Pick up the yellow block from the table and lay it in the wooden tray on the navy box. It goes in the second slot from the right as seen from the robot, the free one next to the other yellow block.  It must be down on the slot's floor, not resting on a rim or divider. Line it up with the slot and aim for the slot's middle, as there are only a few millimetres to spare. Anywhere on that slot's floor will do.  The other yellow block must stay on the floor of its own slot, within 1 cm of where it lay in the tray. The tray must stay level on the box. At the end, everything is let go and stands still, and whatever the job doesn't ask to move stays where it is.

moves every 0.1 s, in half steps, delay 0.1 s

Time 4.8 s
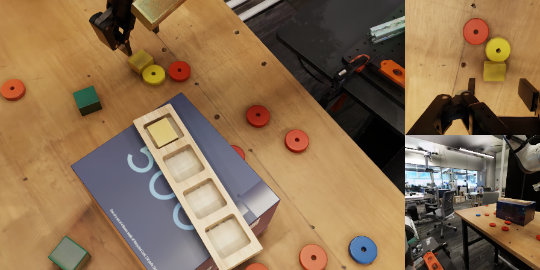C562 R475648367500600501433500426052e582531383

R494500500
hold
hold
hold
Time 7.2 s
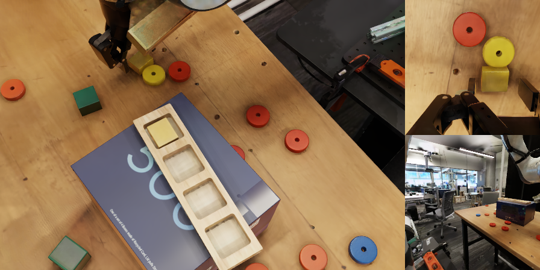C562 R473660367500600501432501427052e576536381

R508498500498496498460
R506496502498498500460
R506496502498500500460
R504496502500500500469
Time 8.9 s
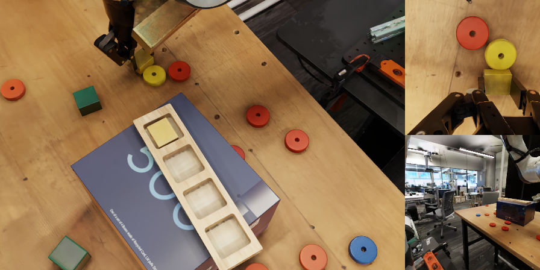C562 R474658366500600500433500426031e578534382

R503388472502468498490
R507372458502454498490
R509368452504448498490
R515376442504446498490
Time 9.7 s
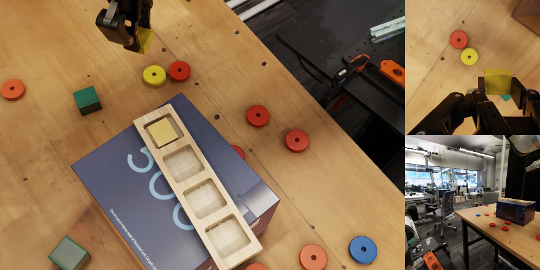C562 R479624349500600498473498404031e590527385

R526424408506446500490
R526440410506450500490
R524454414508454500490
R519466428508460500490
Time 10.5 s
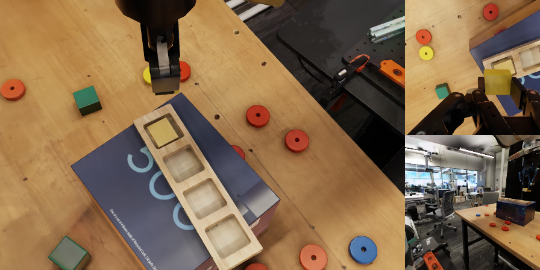C562 R489611324500600498516498401031e594526382

R511526428506464500490
R507536432508466500490
R495532450506474500490
R485538464506478502490
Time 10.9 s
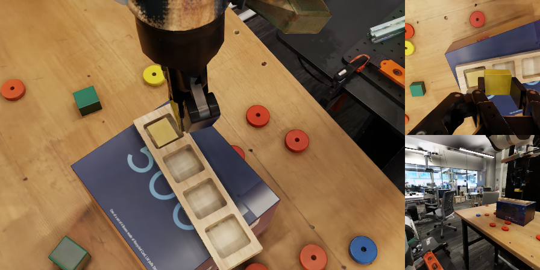C562 R495613313502600498535498406031e594526379

R478540474504482504490
R476542480504482504490
R478542480504484504490
R482538484504486502490
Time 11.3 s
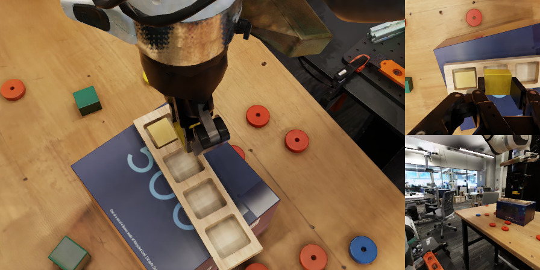C562 R495617310502600499543498410031e592527377

R484534484504488502490
R486532486504490504490
R486530486504490504490
R486530488504490504490
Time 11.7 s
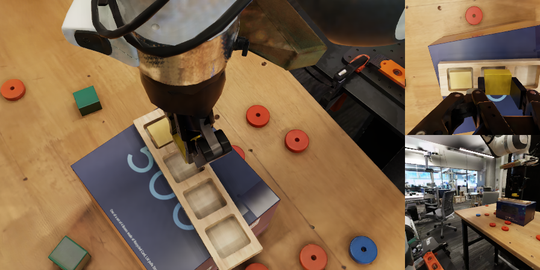C562 R495621309502600499547498412031e591528376

R486528490504492504490
R486524492504496504490
R486520494
R486516496
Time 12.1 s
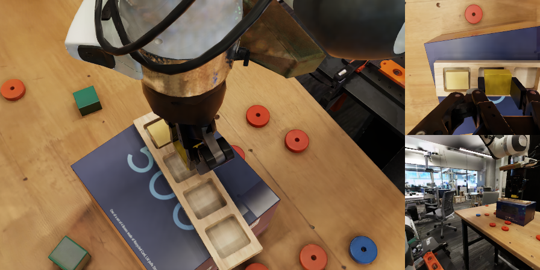C562 R495622308502600499549498413031e591529375

R484514496
R484514496
R486512496
R490510496
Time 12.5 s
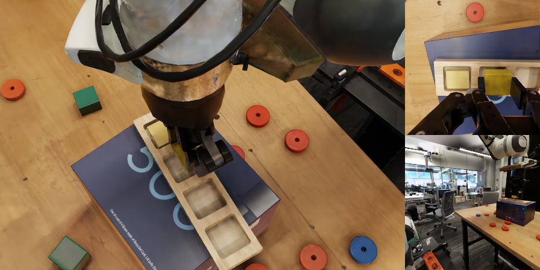C562 R494624308501600500550500414031e590529375

R492504498
R492498498
R494494498
R496494498
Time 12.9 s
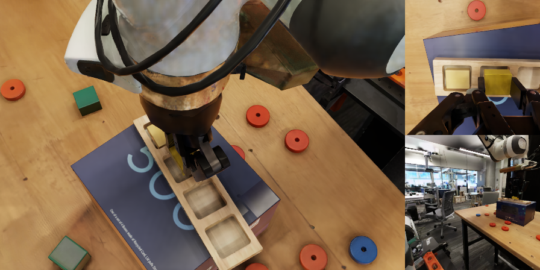C562 R493625307500600500550500414031e590530374

hold
hold
hold
R504500502
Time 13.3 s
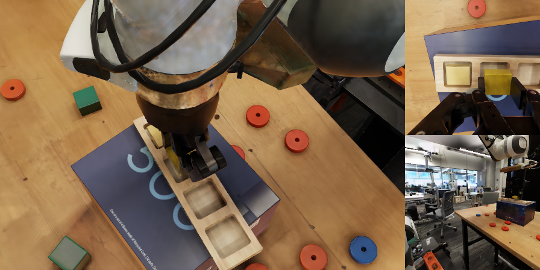C562 R493624307499600500550500413031e590530374

R504500502
R504500502
hold
hold
hold
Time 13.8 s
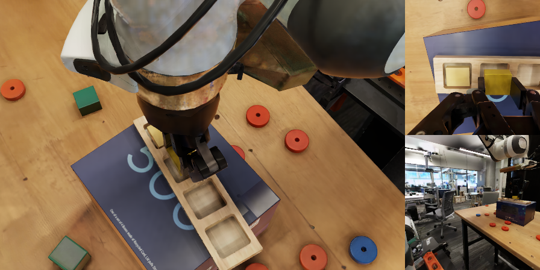C562 R493624307500600501550501413031e589530374

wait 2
R500506500
R500512500
R500518500
R500522500
R500524500
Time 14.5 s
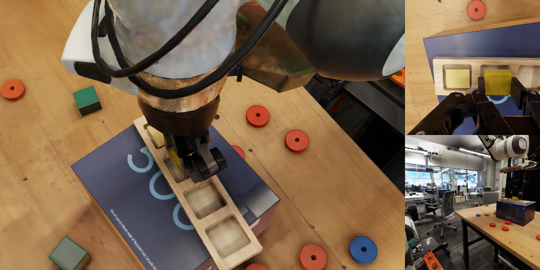C562 R494626307501600501550501413031e589530374

R500526500
R498520498
R498514498
R498510498
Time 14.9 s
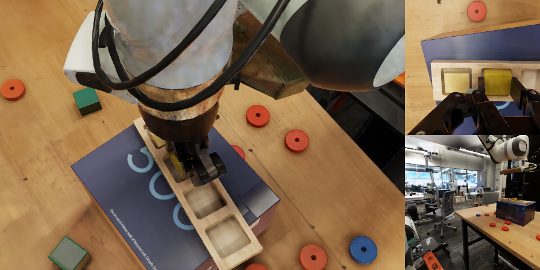C562 R494628307502600502550501413031e588531373

R498506498
R498506498
R498506498
R500506500
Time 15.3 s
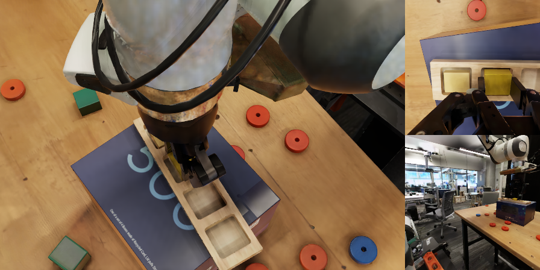C562 R493628307501600501550501413031e588531373

R504506502
R504502502
R504500502
R506500504498498500514
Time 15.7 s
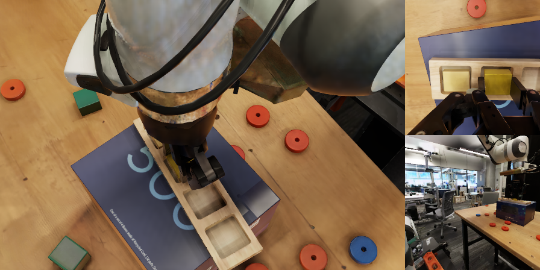C562 R493629307500600501550501413031e588531373

R506500504500498500512
R506500504500498498512
R504500502500498498507
hold
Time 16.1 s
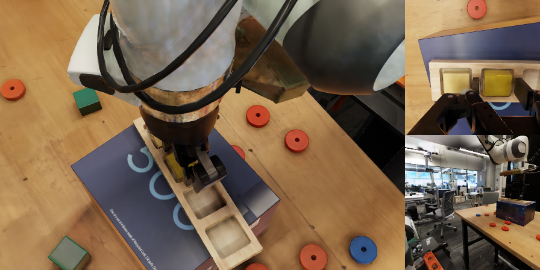C562 R493629307500600501550501413043e589530373

hold
hold
hold
hold
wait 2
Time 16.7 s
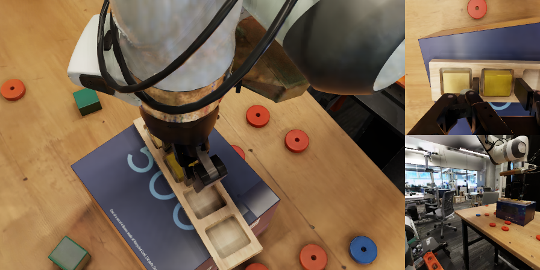C562 R493629307500600501550501414043e589530373

R502472500500500498514
R502448500500500498514
R500404498498502500537
R496368496498502500528
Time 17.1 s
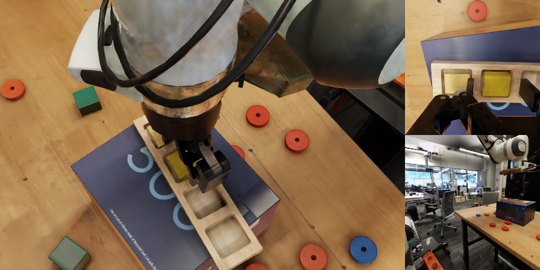C562 R494626308501600501551501414056e590530374

R494392496498502500525
R492430494498502500518
R490472494500502500509
R488498492
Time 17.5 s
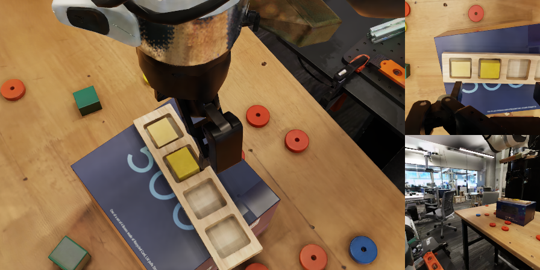C562 R495611308500600500551500414082e593527376

R488504492
R486504492
R486502492
R488500492
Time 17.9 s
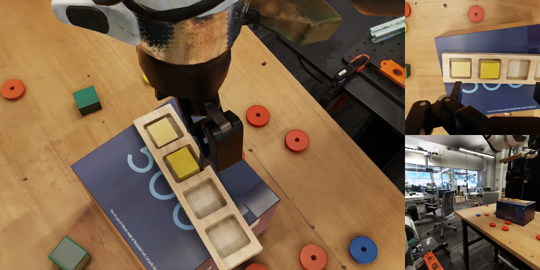C562 R495611308500600500551500414083e592528376

R490500494
R496498496
hold
hold
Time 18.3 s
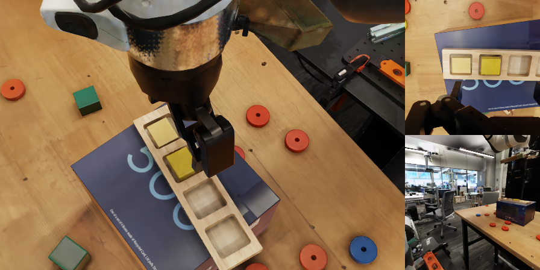C562 R493611307500600501551500414083e591528375

hold
hold
hold
hold
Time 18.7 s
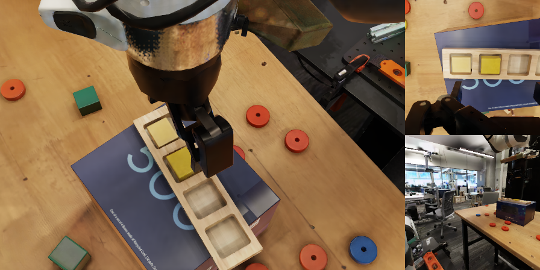C562 R493611307500600501550500413083e591529375

hold
hold
hold
hold
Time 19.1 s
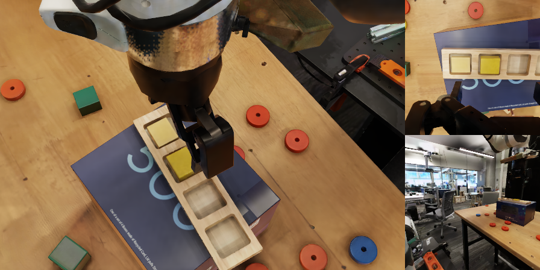C562 R493611307500600501550500413083e591529375

hold
hold
hold
hold
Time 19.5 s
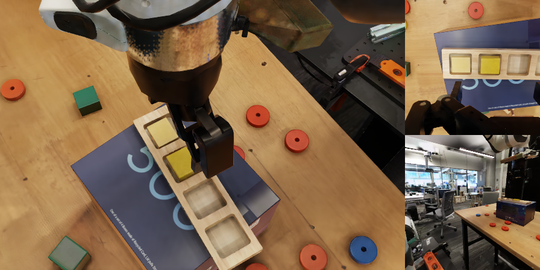C562 R493611307500600501550501413083e591529375

hold
hold
hold
hold
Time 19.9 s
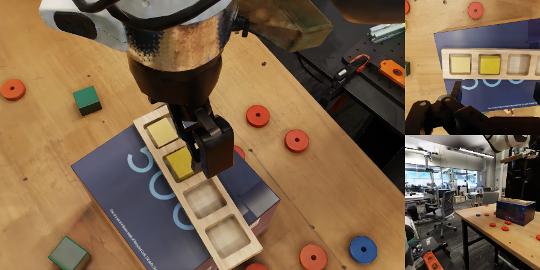C562 R493611307500600501550500413083e591529375

done
